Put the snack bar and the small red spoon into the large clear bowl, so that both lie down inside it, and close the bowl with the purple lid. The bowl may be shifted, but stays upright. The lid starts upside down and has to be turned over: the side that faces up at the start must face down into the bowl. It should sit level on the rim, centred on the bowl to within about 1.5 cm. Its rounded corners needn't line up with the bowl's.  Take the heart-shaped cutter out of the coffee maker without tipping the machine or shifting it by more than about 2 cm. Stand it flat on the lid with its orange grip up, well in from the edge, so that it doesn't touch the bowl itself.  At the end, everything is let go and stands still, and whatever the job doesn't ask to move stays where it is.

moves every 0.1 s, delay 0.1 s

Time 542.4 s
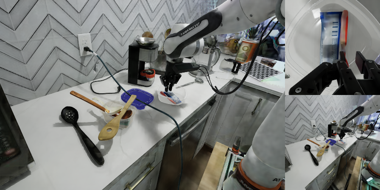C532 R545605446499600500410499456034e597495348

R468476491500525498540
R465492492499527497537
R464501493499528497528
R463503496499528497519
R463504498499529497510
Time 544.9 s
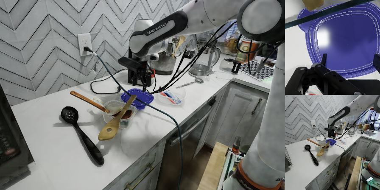C532 R504610443500600499433501574080e580503359

R499506498501504500500
R499504498501503500500
R499504498
R499504497
R499504497
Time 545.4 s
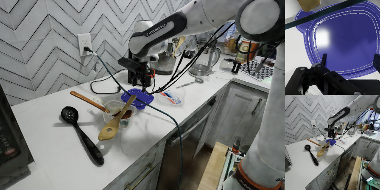C532 R504610443500600499435501576080e579503359

R500503498
R501502499
hold
hold
hold
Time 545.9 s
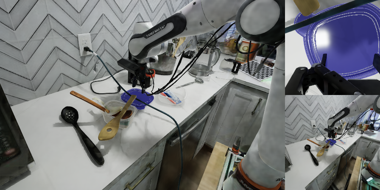C532 R504611442500600499436500577080e579503359

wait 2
R499513500
R498528500
R498534500
R498535500
R498530501
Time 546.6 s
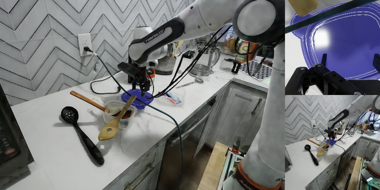C532 R504619442500600500436500577080e578504360

R498525501
R502516495
R505510488
R514508474
R522508462
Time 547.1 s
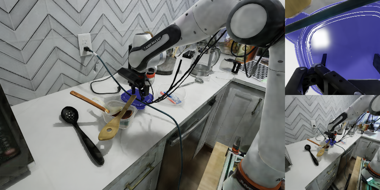C532 R504623442499600501436499576080e577505360

R531508452
R536508448
R536508452
R539508453
R541508454
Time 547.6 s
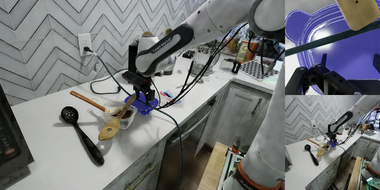C532 R512623428499600500436499577080e584499353

R538508459
R541508459
R543508459
R541508463
R544508463
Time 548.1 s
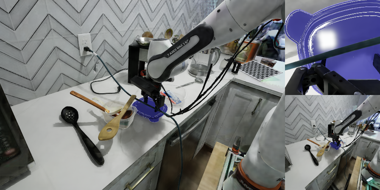C532 R523623416498600500436499577080e594495344

R547508464
R545507468
R549507469
R551507470
R548507474
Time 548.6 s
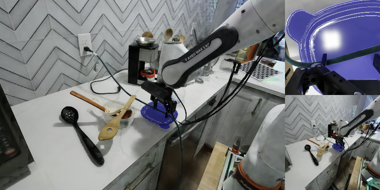C532 R535623406499600500436499577080e605493335

R544507477
R540507481
R536507483
R535507483
R534507483
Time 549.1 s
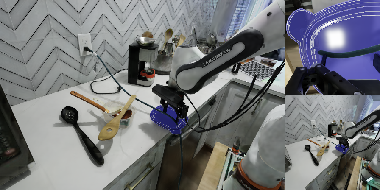C532 R546623400498600500437499578080e614493326

R535507482500498498500
R529507486500498498500
R523507490500498497500
R518503493499498497500
R514500496499498497500
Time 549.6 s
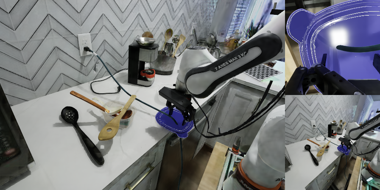C532 R551623396498600501437498578080e620494320

R513495497499498497500
R512491498499498497500
R511470498499498497500
R510450500499498498500
R508453502
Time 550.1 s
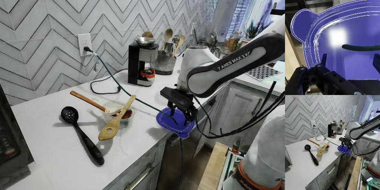C532 R553620394499600499437500578080e623495318

R507463504
R507479503
R507489502500498497500
R507494503499498497500
R507495503499498497500
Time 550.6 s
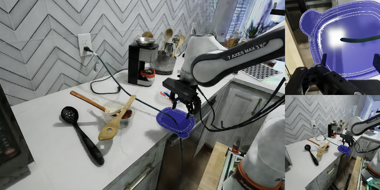C532 R553612394498600500437499577080e628498313

R505494504
R503494504
R500496502
hold
hold
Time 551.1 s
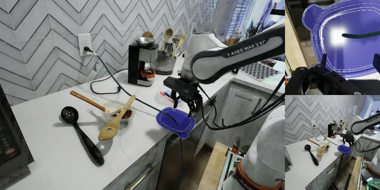C532 R554610395500600500435500576080e627498312

hold
hold
hold
R505502501495495503466
R509502502489490505466
R512502503484486508469
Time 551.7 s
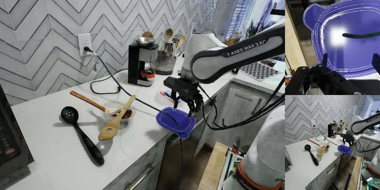C532 R556611395500600498432502573068e627497313

R511502503481485510478
R507502502480484511488
R505502501479484511500
R504502501479483511500
R504502503479483510500
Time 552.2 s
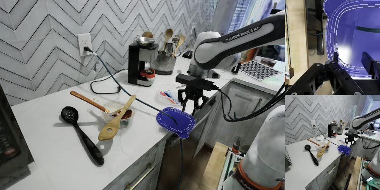C532 R563611396492596474418508557046e626496321

R505502504480483510500
R505502505480483510500
R505503506481484512500
R506503507482484514500
R506503508486486517500
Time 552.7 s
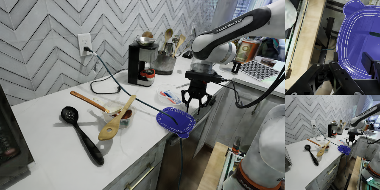C532 R569611397488586450407507535046e620494333

R506503508489487520500
R505503507494491523500
R504502506497494525500
R503501505500497526500
R503500505502499527500
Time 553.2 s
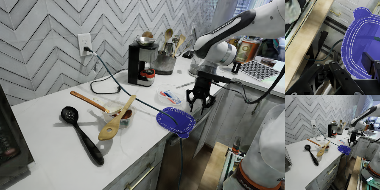C532 R573612399474576441404484522046e615494341

R503500504503500528500
R504501502504501528500
R504502500504501528500
R504502500504501528500
R503503500504501528500
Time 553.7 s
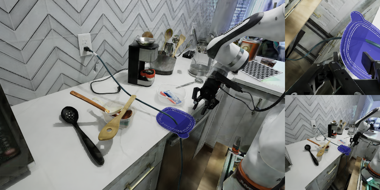C532 R576611401450566444415451518046e616494343

R504504502504502528500
R504505503504502527500
R505506504504502526500
R506508506505503525500
R506510508505504524500
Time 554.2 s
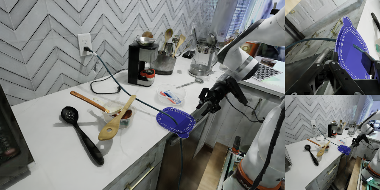C532 R578610400429547448438423515046e611496351

R506514510506506523500
R506517510507507523500
R505520509508510522500
R503522508508511521500
R502523507508513520500
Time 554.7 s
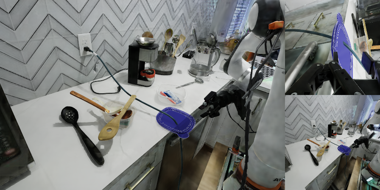C532 R579613401413526458466406510046e601502368

R501523507509514520500
R500523506509515520500
R500523506509516520500
R493521503507513516500
R488518501505511512500
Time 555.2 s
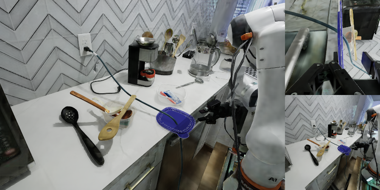C532 R579619402404506474493400503046e599512384

R486513501503507508500
R484507500502505504500
R486504500501504502500
R487501500500503500500
R488501499500503499500
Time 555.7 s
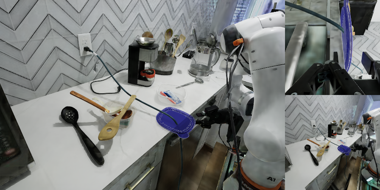C532 R575623402402499478501400500046e598518390

R487501499500503499500
R486501498500503499500
R487501498500503499500
R490500498500502498500
R492500499500502498500
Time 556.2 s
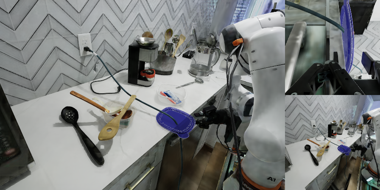C532 R573623401402498479502400501046e598518390

R494500499501503498500
R494500500501503498500
R495500500501503498500
R495501499500502497500
R497501499500501497500
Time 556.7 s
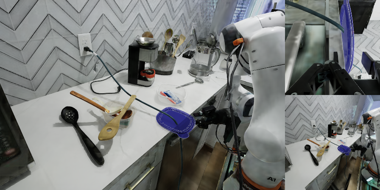C532 R571622401402498480502400500046e597518389

hold
hold
R501501502
R502501502
R501502501
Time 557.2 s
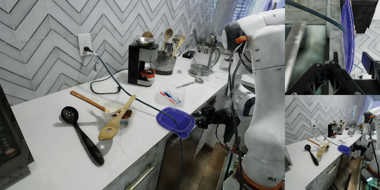C532 R571622401402500481500400500046e598516387

hold
hold
hold
R501501500500500500460
R501501500500500500460
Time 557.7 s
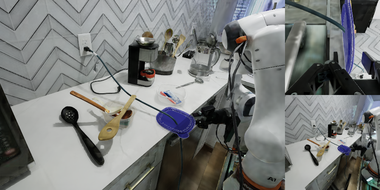C532 R571622401402501481499400500044e598516387

R501501500500500500460
R501501500500500500466
R501501500500500500475
R501501500500500500485
R501501500500500500491
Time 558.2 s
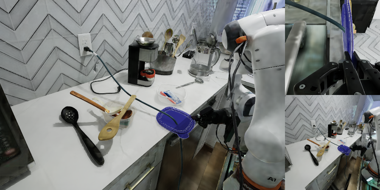C532 R571622401402501481499400500009e598515387

R500501500500500500491
R500501500500500501491
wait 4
R500486500
R500472500
R503451510494500499491
R505432519487500498491
R507418525482499497491
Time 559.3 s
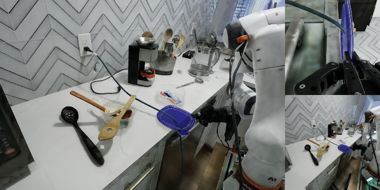C532 R572617404402501482498400506009e599512383

R506432517487499499491
R507432517486498498491
R508433517483498497491
R509429521480498496491
R507444514462497492491
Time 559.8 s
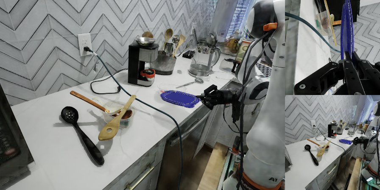C532 R575594415401499483496404527009e606501367

R505461505448497489491
R502479497454497490491
R500492494447498488491
R500497493441498487491
R500499493452498489491
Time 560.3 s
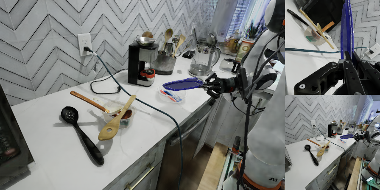C532 R576585418402499483487439578009e610498360

R501498493446498488491
R501498493441498486491
R501498494451498488491
R501497494446498487491
R502497494440498487491
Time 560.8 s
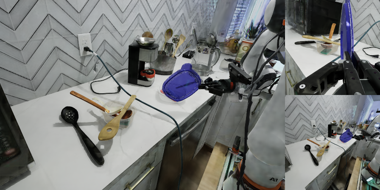C532 R575585418402499483483501598009e609498360

R502497494451498489491
R502496494446498488491
R502496494441497487491
R502496494451497489491
R502496494446497488491
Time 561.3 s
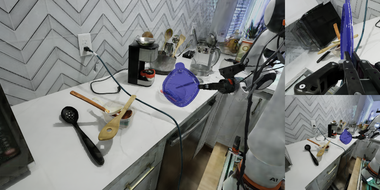C532 R575586418401499483487566574009e609498360

R503496494440497487491
R503495494451497490491
R508499509464503493491
R512503523475508496491
R512503525483509497491
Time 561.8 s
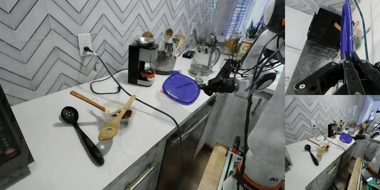C532 R576586419401500484495595531009e609498360

R513507531485510497491
R513508532486511498491
R513508533486511498491
R511506524490508498491
R510505521491507498491
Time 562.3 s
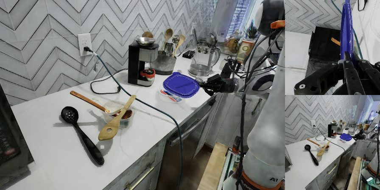C532 R579589430400500499500599513009e607500365

R509504519492506498491
R509502519493506498491
R508502517494506498491
R508501515495505498491
R507501513495505498491
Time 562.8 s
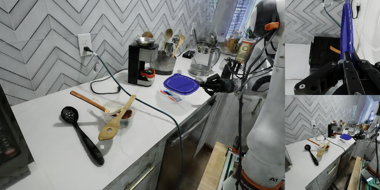C532 R581591435400502505502600505009e606501368

R507500512495505499491
R507500512495505499491
R506500511496504499491
R505499508497503499491
R504498506
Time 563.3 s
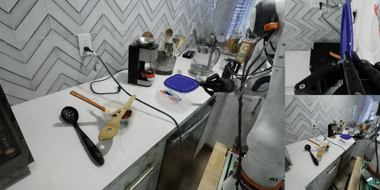C532 R582592438401503510503600501009e606502368

R504498504
R504497504
R504497503
R503497503
R502497502
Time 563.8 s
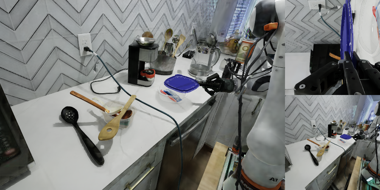C532 R583592439401504510504600499009e606502368

R501497500
R500498499
R499498499
R499498499
R499498499
R499499499
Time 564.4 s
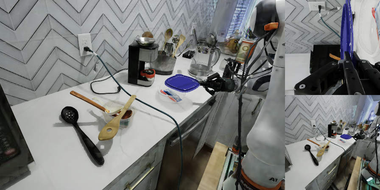C532 R584591440401504511504600499009e606501368

R499500498
R499500498
R499501498
R499501498
R499501498
R500501498
R500500498
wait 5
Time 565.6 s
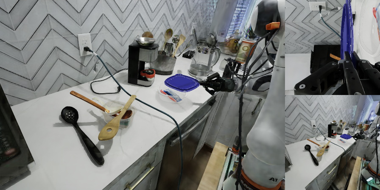C532 R583591440401504511504600499009e606501368

hold
R492510508
R483518517
R484518517
R483524521
R486526523
R488527525
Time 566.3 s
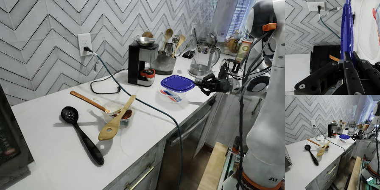C532 R577595443401503511503600498009e604503371

R492523521
R496523517
R499522514
R501520512
R501519511
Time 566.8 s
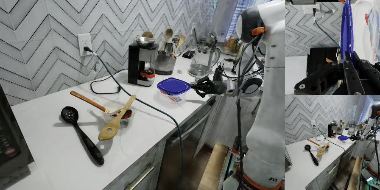C532 R575601446401505511505600497009e601507376

R501516510
R501513512503499501491
R501511514503499502491
R502509515502499502491
R502508513502499502491
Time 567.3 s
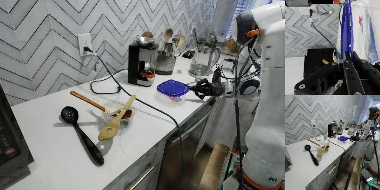C532 R575604448401506511506600498009e600509379

R501507510502499502491
R501506508
R501505507
R501505507
R501505507
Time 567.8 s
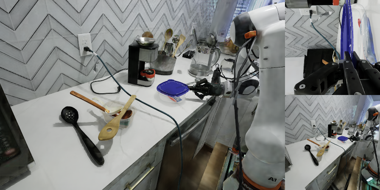C532 R575605449401505511505600498009e599510381

R501506505
R500506503
R500504501
R500502501500500500540
R500501500500500499540
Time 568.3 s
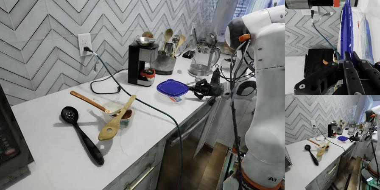C532 R575606451401503510503600500010e598513384

R500500500500500499540
R500500499500500499531
R500500499500500499522
R500500499500500499513
R500500499500500499505
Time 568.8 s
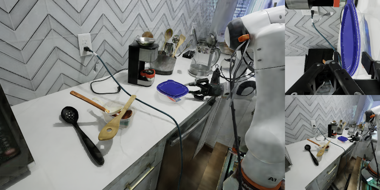C532 R575606451401503510503600500050e598513385

hold
hold
hold
R499499498
R499498498
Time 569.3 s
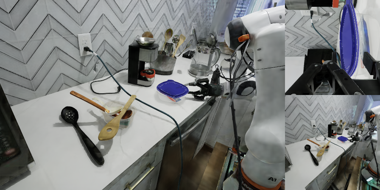C532 R576607451401504510504600500050e598513385

R499498498
R499498498
R499498498
hold
hold
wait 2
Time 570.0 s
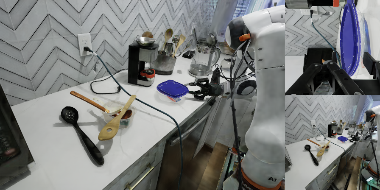C532 R575606451401504510504600500050e599513384

hold
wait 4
R514497500
R528495498
R527488500508499496481
R522480503515498492481
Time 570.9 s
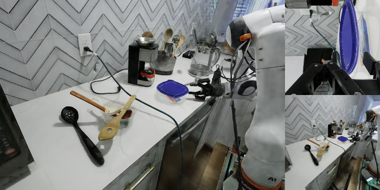C532 R579606450401506510506600500048e600511382

R509474505520496489484
R497472507523495487494
R489472507524494486500
R486474506524494486500
R482478507524495486500
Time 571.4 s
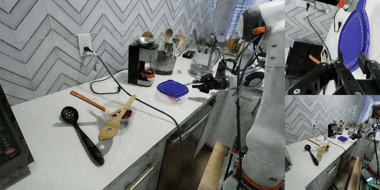C532 R580598452402519509520594527032e603504372

R479482507524496486500
R473487508524496487500
R468491509523496487500
R463494511523495487500
R460497513523495487500
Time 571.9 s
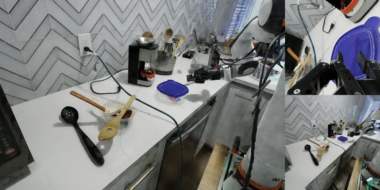C532 R570593458407534512535576555032e605498359

R458499514523495487500
R458500515523495487500
R459500516523495487500
R459499517524496488500
R458499519524496488500
